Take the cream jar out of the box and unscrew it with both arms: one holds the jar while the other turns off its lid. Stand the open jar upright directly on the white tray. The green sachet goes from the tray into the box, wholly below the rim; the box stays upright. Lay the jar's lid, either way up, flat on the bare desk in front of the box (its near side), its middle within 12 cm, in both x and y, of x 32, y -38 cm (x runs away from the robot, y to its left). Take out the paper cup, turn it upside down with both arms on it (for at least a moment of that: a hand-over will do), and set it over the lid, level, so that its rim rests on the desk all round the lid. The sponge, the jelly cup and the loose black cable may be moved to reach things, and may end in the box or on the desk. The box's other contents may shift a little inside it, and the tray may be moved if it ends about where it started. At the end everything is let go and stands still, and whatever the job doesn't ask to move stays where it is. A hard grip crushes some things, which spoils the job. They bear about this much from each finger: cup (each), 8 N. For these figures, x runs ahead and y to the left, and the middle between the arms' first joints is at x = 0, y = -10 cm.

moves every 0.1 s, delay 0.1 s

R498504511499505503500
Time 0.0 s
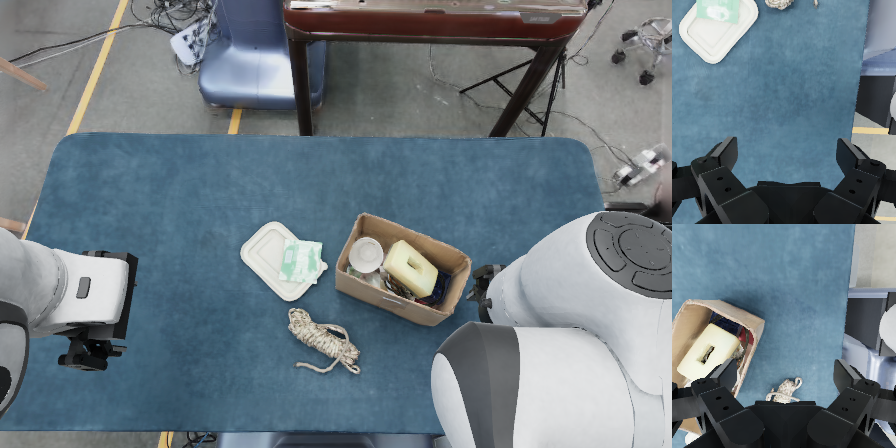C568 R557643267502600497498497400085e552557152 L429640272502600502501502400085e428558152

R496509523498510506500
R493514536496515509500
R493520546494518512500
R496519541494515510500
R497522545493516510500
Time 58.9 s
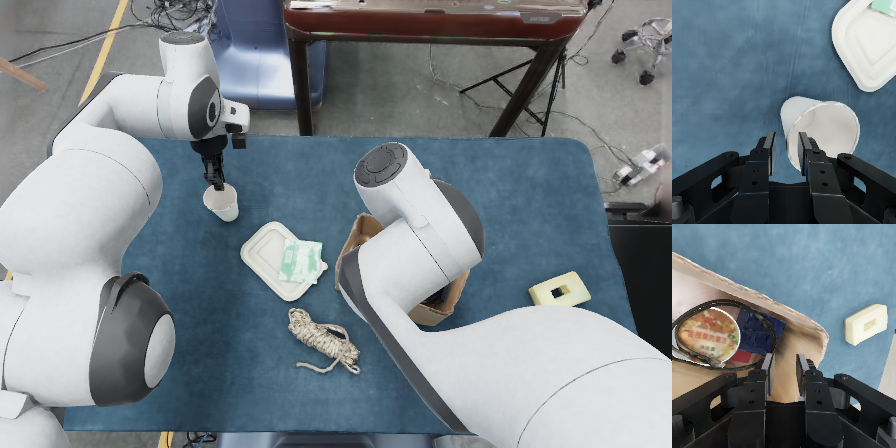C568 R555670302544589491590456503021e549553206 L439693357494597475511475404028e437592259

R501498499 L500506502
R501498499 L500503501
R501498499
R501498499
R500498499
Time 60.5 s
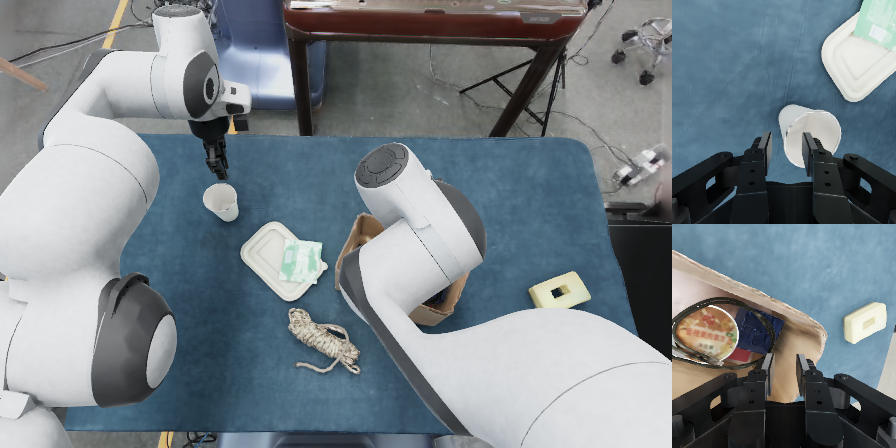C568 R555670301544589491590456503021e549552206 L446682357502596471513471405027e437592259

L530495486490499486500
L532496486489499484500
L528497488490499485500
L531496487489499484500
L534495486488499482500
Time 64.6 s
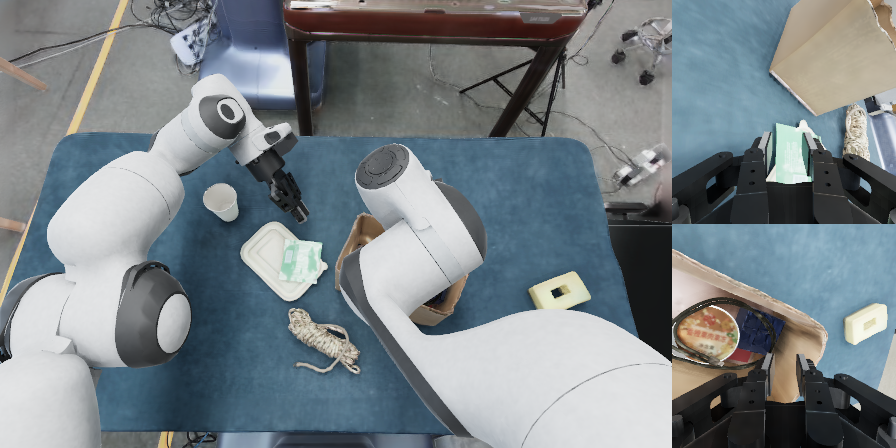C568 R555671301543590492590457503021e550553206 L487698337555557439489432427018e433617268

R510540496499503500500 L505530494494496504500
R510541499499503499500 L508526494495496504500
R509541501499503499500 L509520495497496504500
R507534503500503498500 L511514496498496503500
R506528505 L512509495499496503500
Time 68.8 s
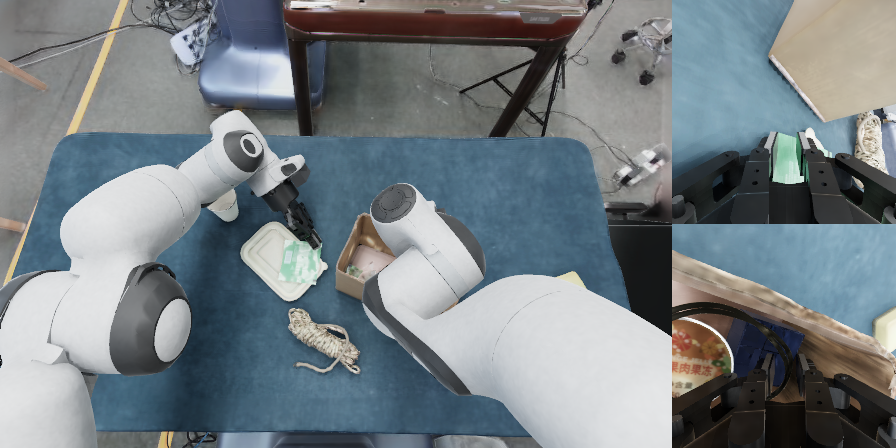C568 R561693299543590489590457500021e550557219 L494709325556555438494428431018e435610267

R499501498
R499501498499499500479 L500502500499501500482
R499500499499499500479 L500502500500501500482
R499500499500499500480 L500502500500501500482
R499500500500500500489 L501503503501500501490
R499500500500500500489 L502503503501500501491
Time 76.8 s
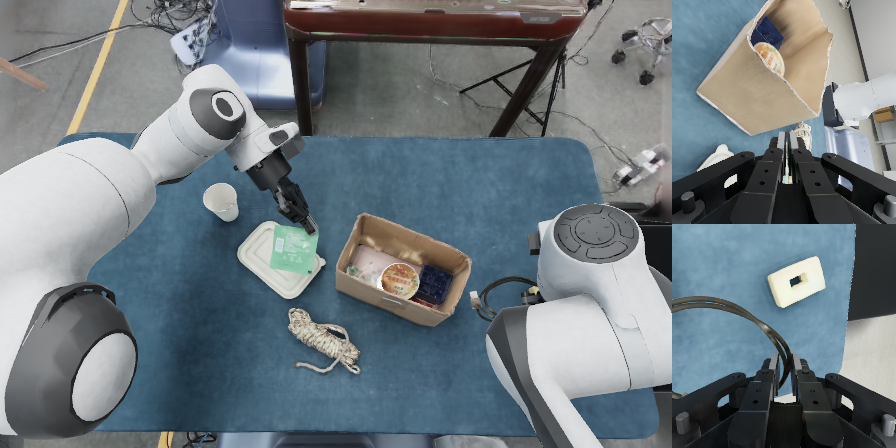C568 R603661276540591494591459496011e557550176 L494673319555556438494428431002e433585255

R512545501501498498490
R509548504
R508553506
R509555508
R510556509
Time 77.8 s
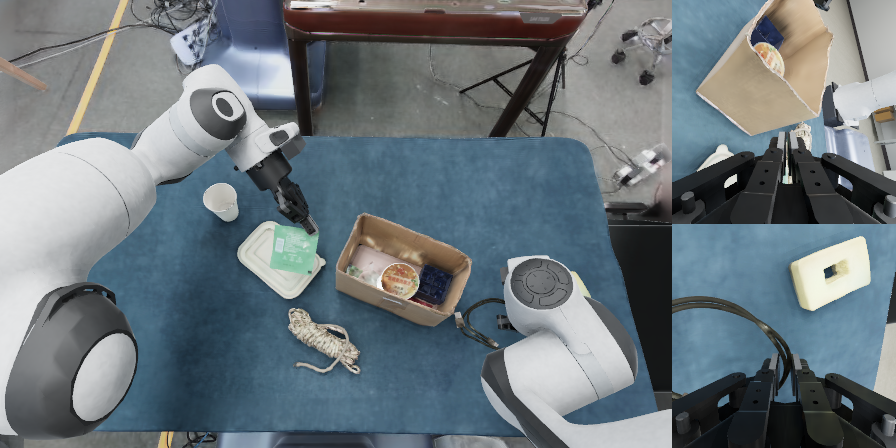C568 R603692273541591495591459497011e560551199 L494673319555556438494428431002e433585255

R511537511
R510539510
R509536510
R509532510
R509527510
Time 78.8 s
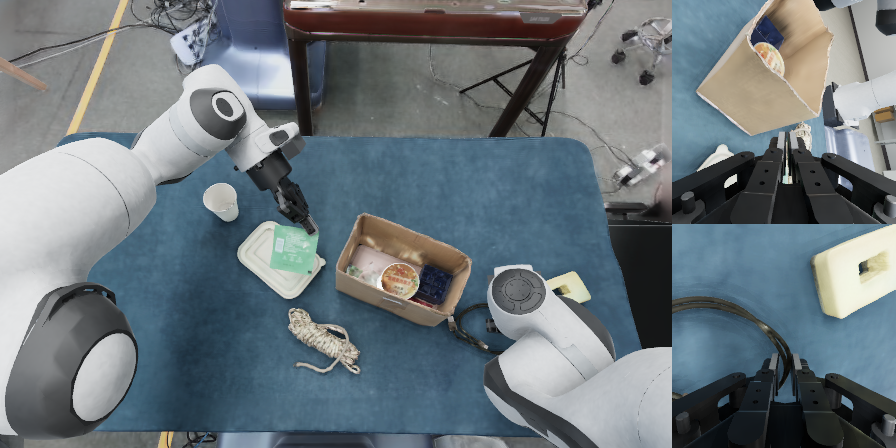C568 R604705274542590495591458497011e563555214 L494673319555556438494428431002e433585255

R507510508501500500517
R507510508501500500509
R507510506
R505509504
R502507502
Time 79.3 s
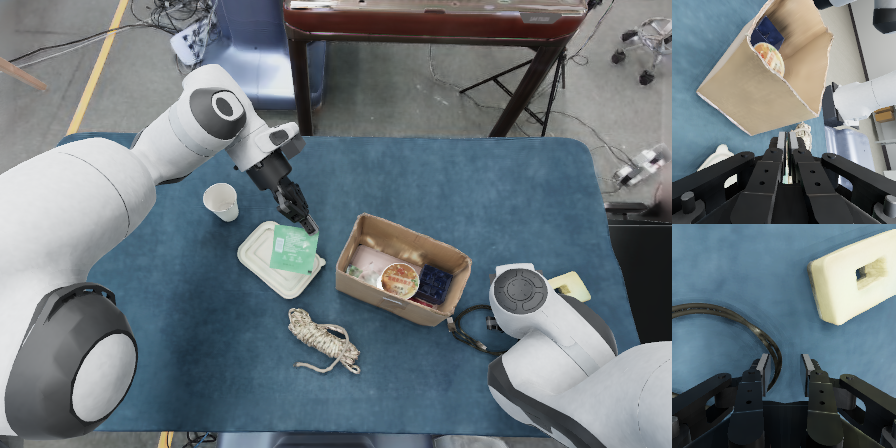C568 R606706276542590496590458497028e564556216 L494673319555556438494428431002e433585255

R499503501
R498500501
R497497501
R497496500
R492484500
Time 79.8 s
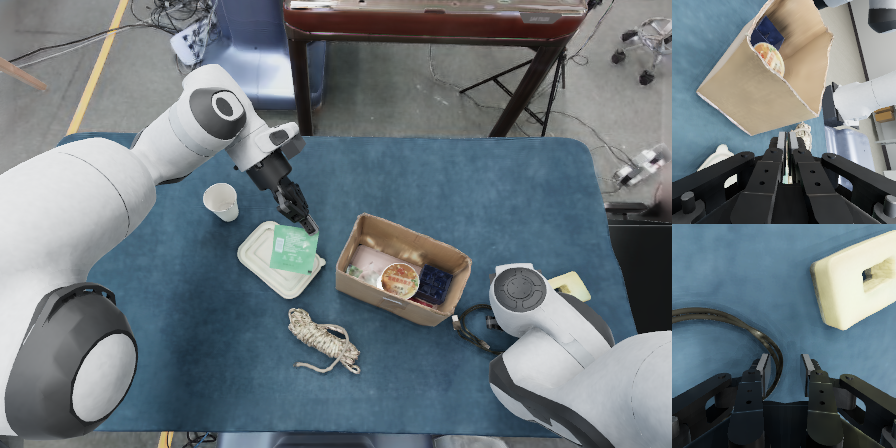C568 R606708276542591495591458497028e564557218 L494673319555556438494428431002e433585255

R487471500
R481454501500503503535
R477440501499505507535
R472428499499507512535
R469423496500508515521
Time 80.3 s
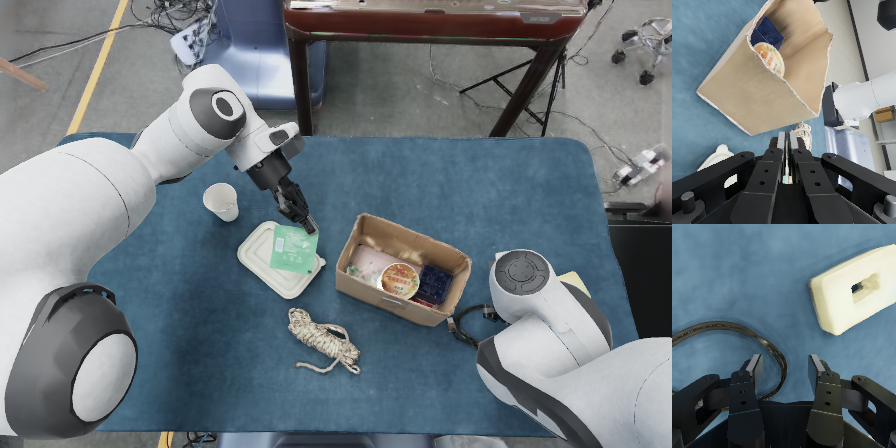C568 R601697281537593494592462492054e562554209 L494673319555556438494428431002e433585255

R465422495500509517509
R462423495500509518500
R458431498500509519500
R454439502500509520500
R450454504500508520500
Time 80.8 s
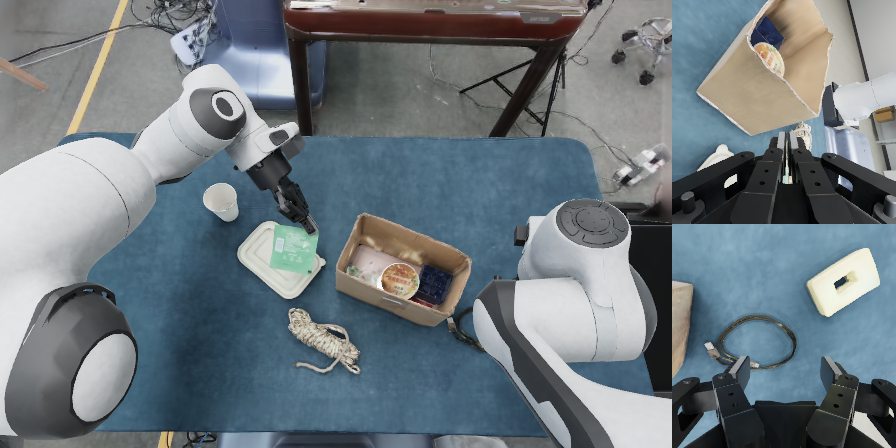C568 R591671284518598492595480477063e557550190 L494673319555556438494428431002e433585255

R447467506499508519500
R455480504499505516500
R453489504499505515500
R449493505499505516500
R446495506498506516500
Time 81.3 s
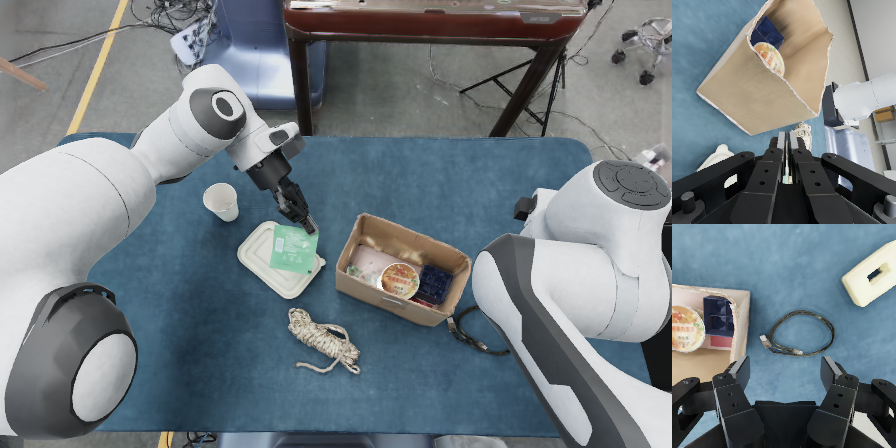C568 R578662289501600493595497468063e557550186 L494673319555556438494428431002e433585255

R443496508498507516500
R442496511498507516500
R442498512498507516500
R442499513498507516500
R442499513498507516500
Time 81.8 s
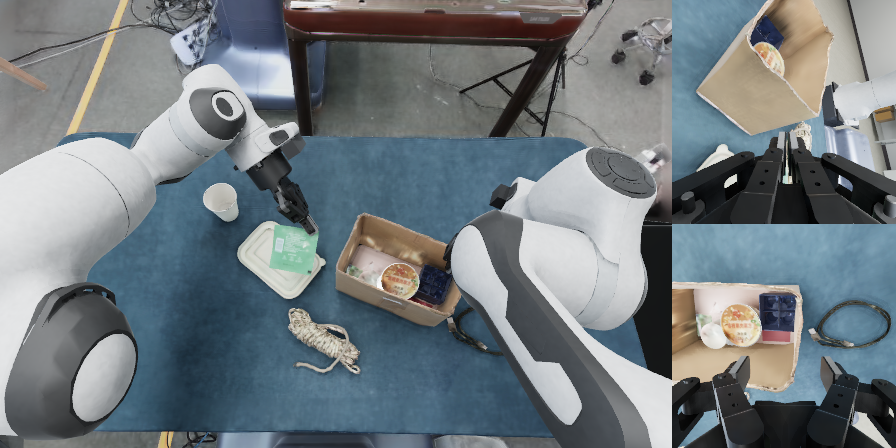C568 R560661294485599496590512459063e556550188 L494673319555556438494428431002e433585255

R449499512498506515500
R452500511498506514500
R456502511498505513500
R466502508499504510500
R473509506499502508500
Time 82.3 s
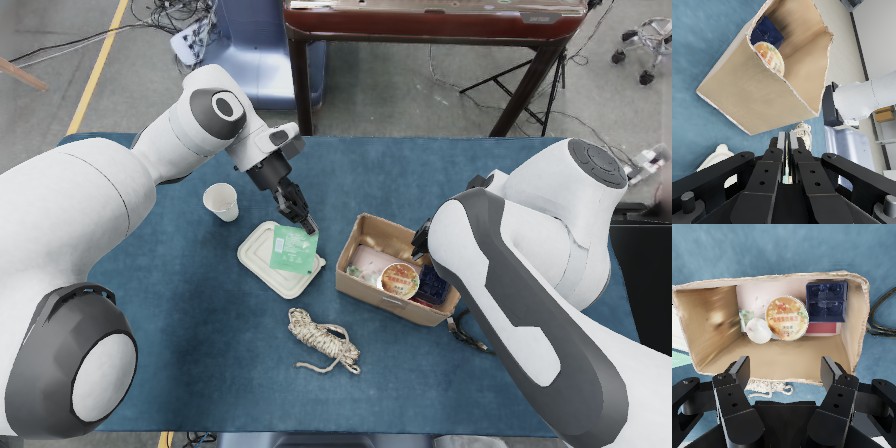C568 R547661298473596496585522452063e556550192 L494673319555556438494428431002e433585255

R478513504500502507500
R481514503500501506500
R483515501500500505500
R485514499500499505500
R486513498500499505500
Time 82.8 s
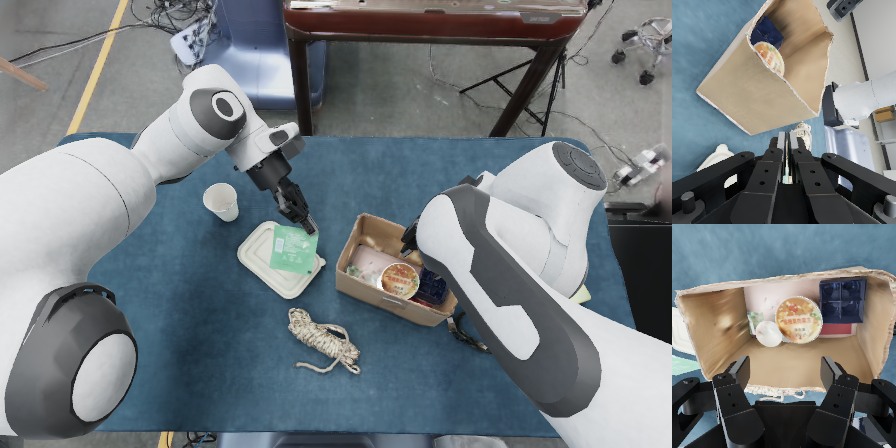C568 R544665300470595497583524449063e555550196 L494673319555556438494428431002e433585255

R487512498501498505500
R488511497501498505500
R488511497501498505500
R488509496501498504500
R488506496501498504500
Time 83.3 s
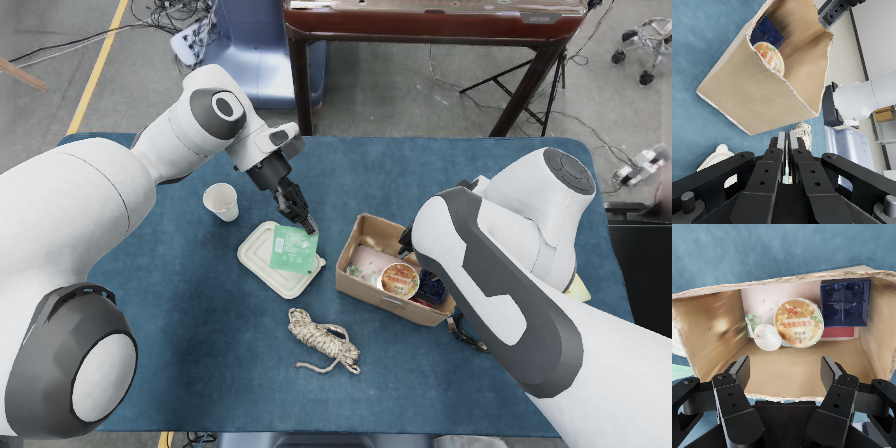C568 R544669300470595496582524449063e555551198 L494673319555556438494428431002e433585255

R488504496501498504500
R488502497501498505500
R488501497501498505500
R488501497501498505500
R491501497501498503500
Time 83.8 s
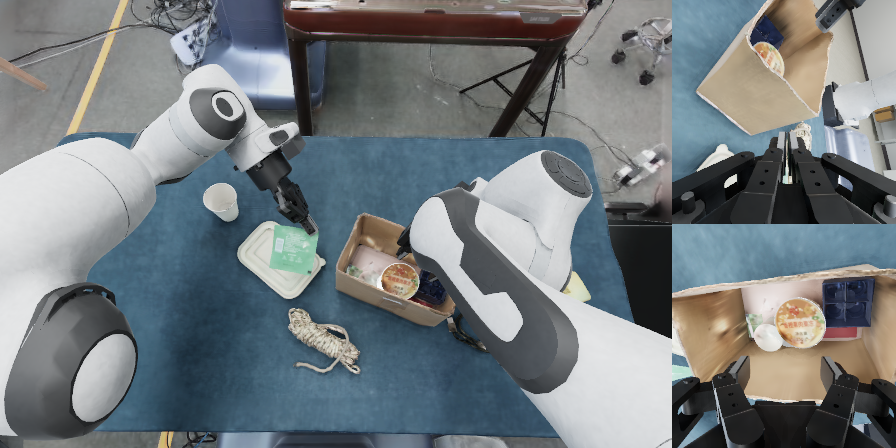C568 R542670300468595496582525449063e555551199 L494673319555556438494428431002e433585255

R495501497
R498500498
hold
R502499500
R502498500
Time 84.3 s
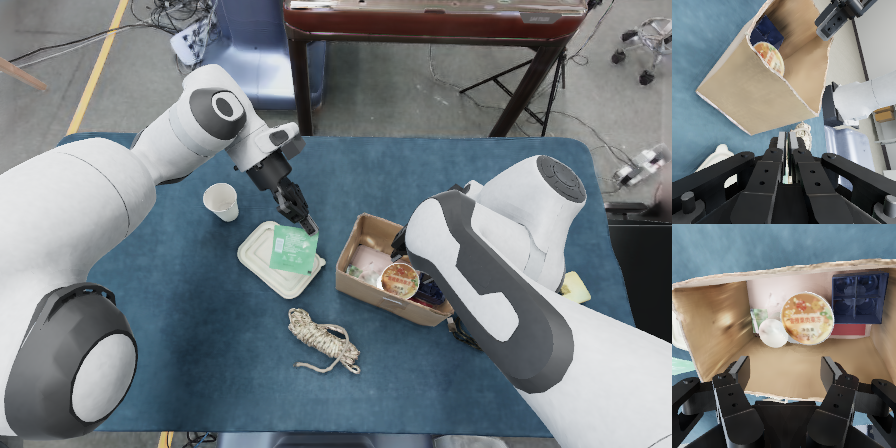C568 R540671299467594496583527451063e555551199 L494673319555556438494428431002e433585255

hold
hold
R499498499
hold
hold
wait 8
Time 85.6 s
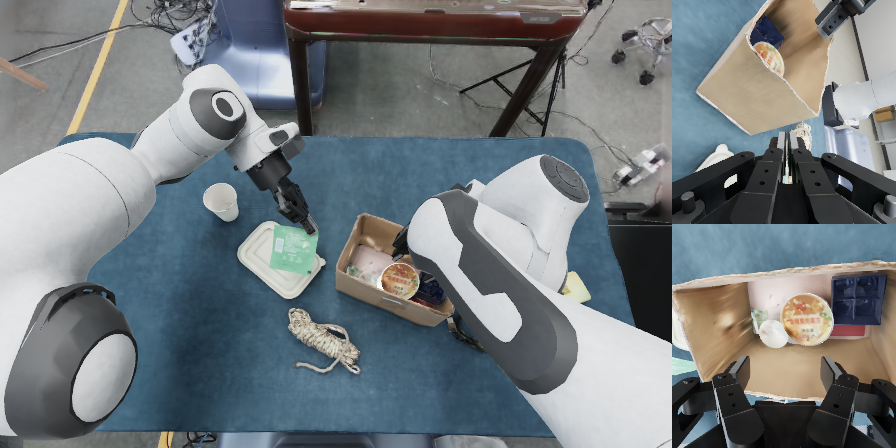C568 R541670300466594497582528451063e555551199 L494673319555556438494428431002e433585255

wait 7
R501512496
R501524492499500498500
R502535489
R502543488499499497500
R501546490499498497500
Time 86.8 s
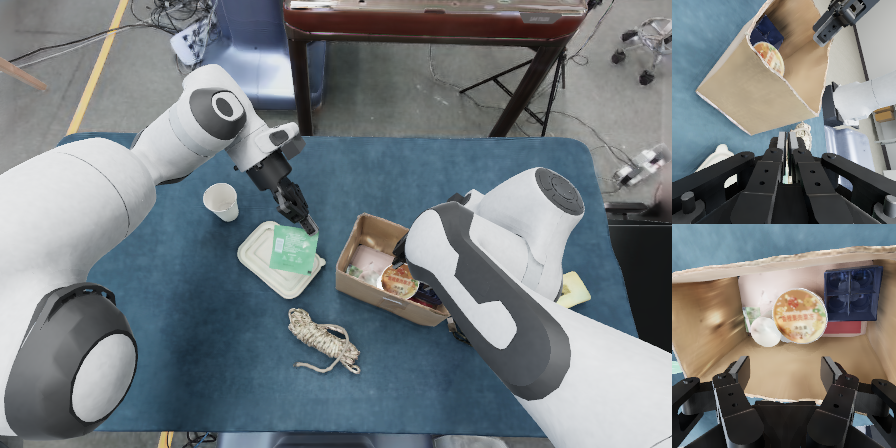C568 R541676295468595496582526450063e554551199 L494673319555556438494428431002e433585255

R500549493499498497500
R499546497
R498543501
R498539503
R498537505
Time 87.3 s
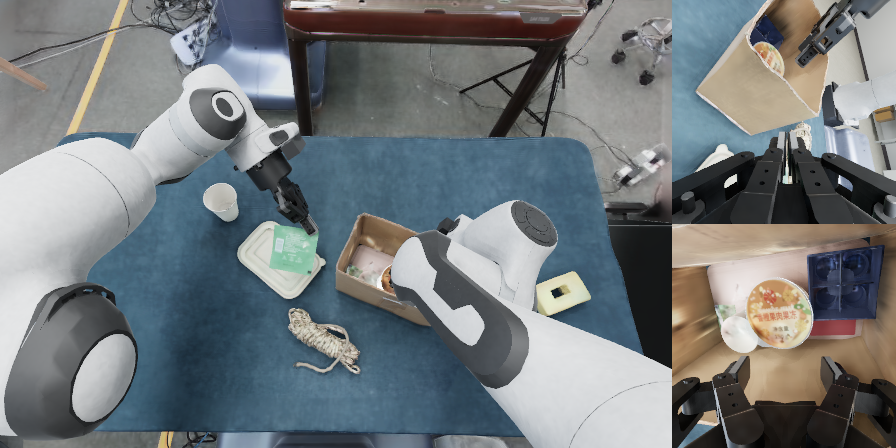C568 R541689291470595495583523450063e553552205 L494673319555556438494428431002e433585255

R498536506
R498537505
R500531505
R501525504
R497518507
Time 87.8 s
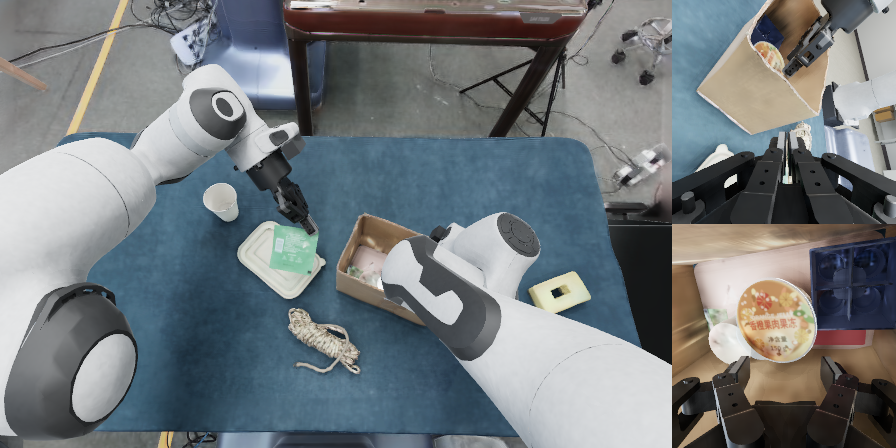C568 R540696291470595495583523450063e552554210 L494673319555556438494428431002e433585255

R490513510500499502500
R485511513501499503500
R481510515501499504500
R479510516501499503500
R478510517
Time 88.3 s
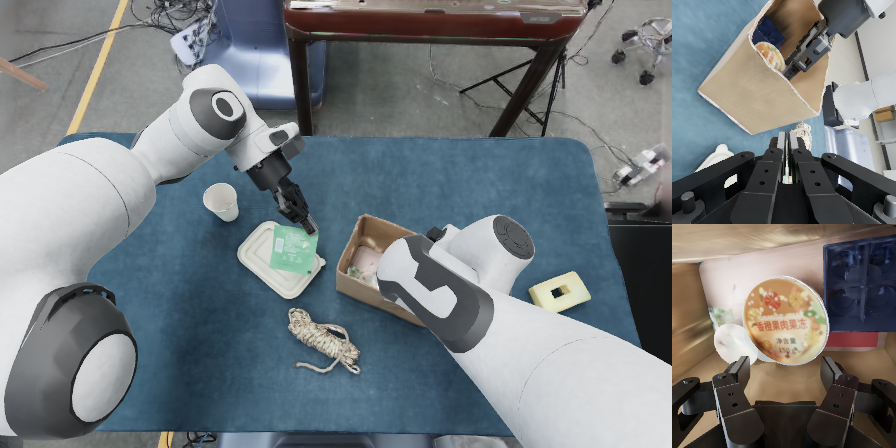C568 R537696292468595496582526449063e551554212 L494673319555556438494428431002e433585255

R478511517
R478511518
R479512518500500499500
R481513518499502497500
R486513516499502497500
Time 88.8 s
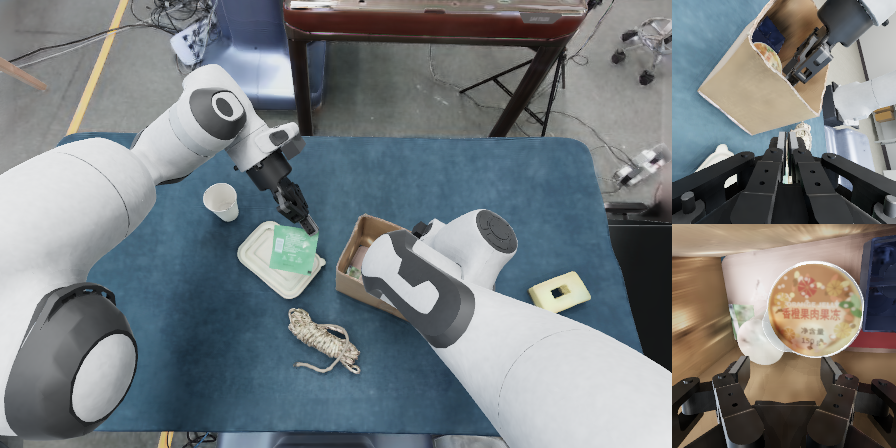C568 R530696295467594497582527450063e549555213 L494673319555556438494428431002e433585255

R488514515499502495500
R491514514499502494500
R491514513499502493500
R493513512499501494500
R493513512498500494500
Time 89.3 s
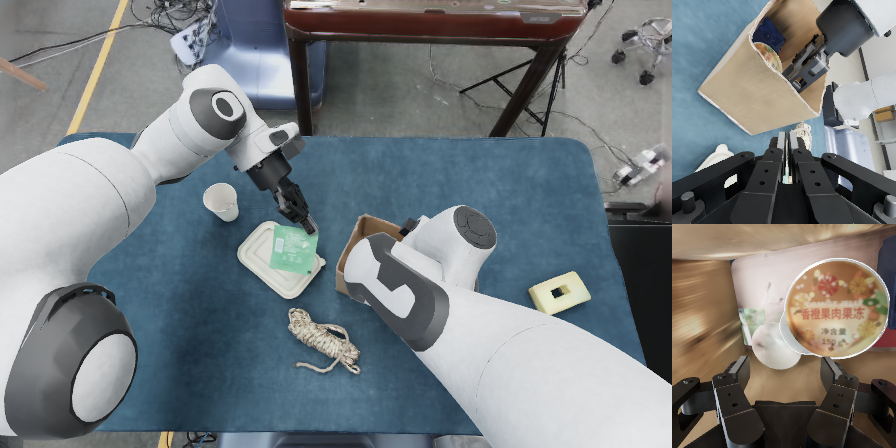C568 R526696296471596498581524447063e548555214 L494673319555556438494428431002e433585255

R493513512498501494500
R493513512498501494500
R494513512499500495500
R496513511499500496500
R499513510499499497500
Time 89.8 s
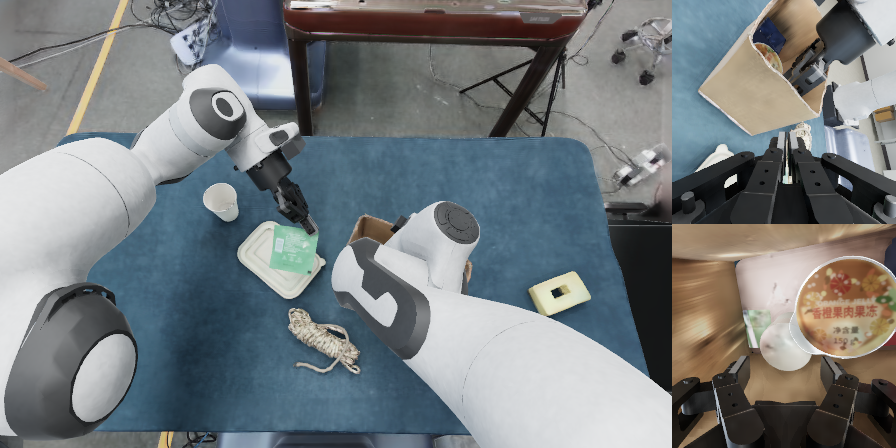C568 R524697297475597498582520446063e547556215 L494673319555556438494428431002e433585255

R500513509499499497500
R501513509499499497500
R501512509499499497500
R500512508
R500510507
